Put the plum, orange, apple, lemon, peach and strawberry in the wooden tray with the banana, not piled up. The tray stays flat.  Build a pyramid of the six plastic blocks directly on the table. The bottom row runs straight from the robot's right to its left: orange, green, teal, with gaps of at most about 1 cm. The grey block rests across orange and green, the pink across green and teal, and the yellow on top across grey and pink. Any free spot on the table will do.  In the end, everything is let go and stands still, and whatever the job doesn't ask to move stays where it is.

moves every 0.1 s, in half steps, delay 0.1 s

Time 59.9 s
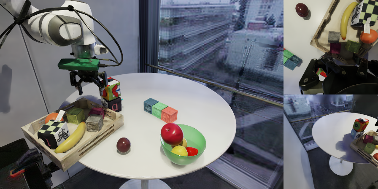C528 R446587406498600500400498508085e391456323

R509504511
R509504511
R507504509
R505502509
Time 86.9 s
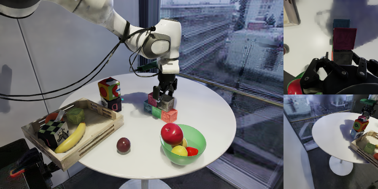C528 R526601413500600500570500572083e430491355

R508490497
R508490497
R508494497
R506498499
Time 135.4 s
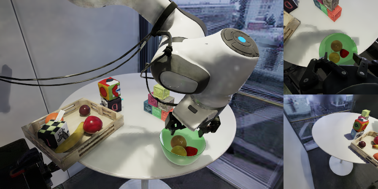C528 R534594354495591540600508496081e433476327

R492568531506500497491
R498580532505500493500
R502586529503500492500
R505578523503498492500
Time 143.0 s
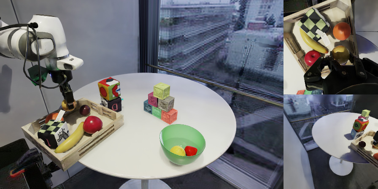C528 R420597404499600503441498581056e385455321

R497578526494480499490
R509568521496488500490
R513556522498494500490
R517540524
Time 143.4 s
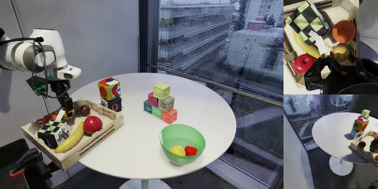C528 R417607404500600500434499575056e389457329

R519530527
R521522527
R521518527
R523512525
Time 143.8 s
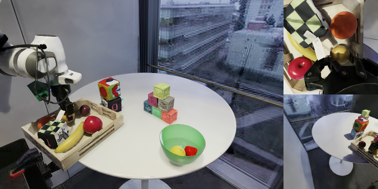C528 R416612404499600500433499574056e391458334

R523508525
R523506525
R523504525
R523504523
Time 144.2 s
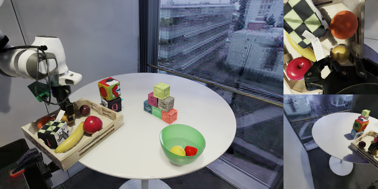C528 R416613404499600500432499574056e392459335

R520506521
R513506512
R505504505
hold
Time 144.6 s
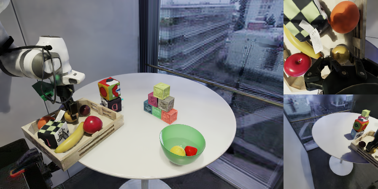C528 R419614407500600501433499574056e393460337

R498498498
R497496496
R497496496
R497496496
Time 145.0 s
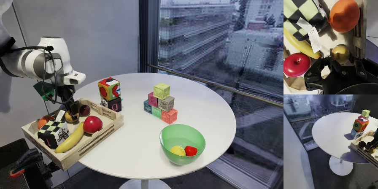C528 R419614408500600500433500574056e394460338

R497496496
R497496496
R497496496
R497496496
R498496498
R498496498
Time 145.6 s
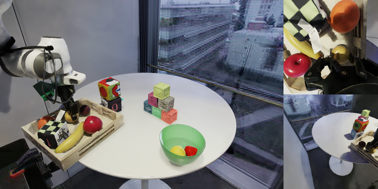C528 R419614407500600500433500574056e394460338

R498496500
hold
hold
hold
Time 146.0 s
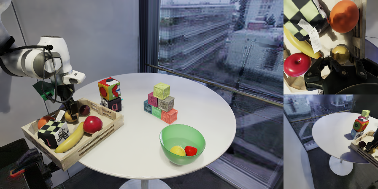C528 R419614408500600500433500574056e394460337

hold
R499500496
R499500496500500500515
R500500498500500500515
R500500500500500500515
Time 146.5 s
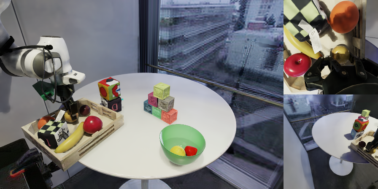C528 R419614407500600500433500574059e394460337

R500500500500500500509
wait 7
R500484500
R500466500
R515434494500498500500
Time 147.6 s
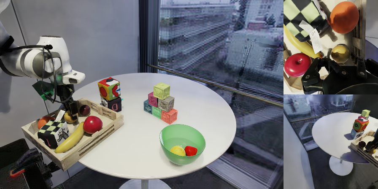C528 R419613407500600500433500574071e393460336

R528408489498496502500
R573404467498492504500
R615410450495488505500
R654436433493486507500
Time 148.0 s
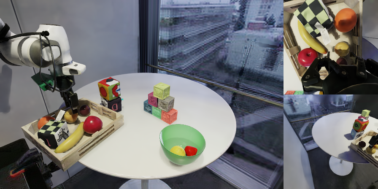C528 R424602404500600497432502573071e390457328

R670458427493484509500
R676480427491480511500
R678494430489478511500
R680502434486476512500
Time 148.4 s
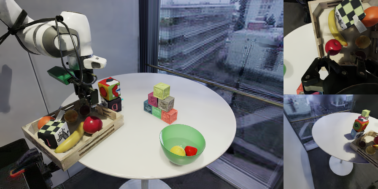C528 R448594391498600493427503569071e391455322

R685508437484474512500
R689512437484474512500
R693516438484474512500
R696516436484474514500
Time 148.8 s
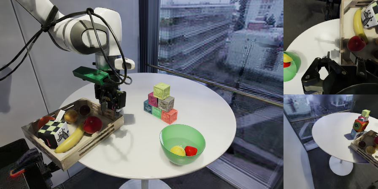C528 R472592378494599487421503561071e400458325

R698518434486474514500
R700518434486476514500
R700520434486476512500
R689520439488478513500
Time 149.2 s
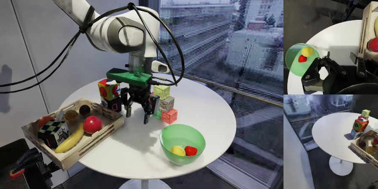C528 R495590368490598481416502554071e412463329

R676522446491480511500
R653524457493484509500
R631524464493486507500
R601524478495488505500
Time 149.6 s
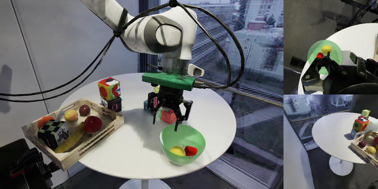C528 R520590356488596475412501547071e427473333

R578524488495490505500
R553524497498492504500
R538522501498492504500
R528522502500492504500
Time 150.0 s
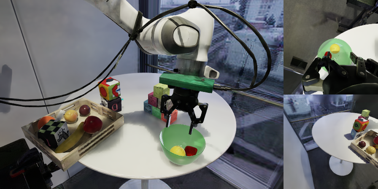C528 R528590354487595473411501546071e433478334

R522520501500494504500
R520520501500494502500
R520520499500494502500
R516520498
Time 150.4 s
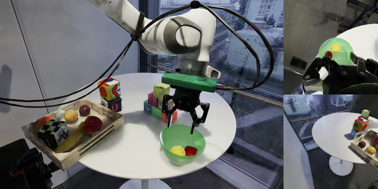C528 R530591354487595473410500544071e434480335

R512516500
R508508501
R504502502
R500496504
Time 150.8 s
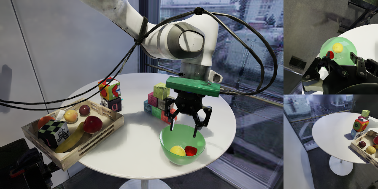C528 R532593354487595472410500543071e436482336

R496494501
R494496501
R494498501
R494498501
R494498501
R494498501
R494498501
R494498501
R492512499500502502493
R490528499497504506493
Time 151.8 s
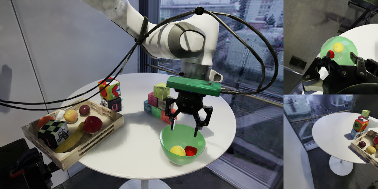C528 R533593354487595472410500543070e436483336

R489552495493508511494
R489574495488512515500
R495584495486516516500
R504586499484516516500
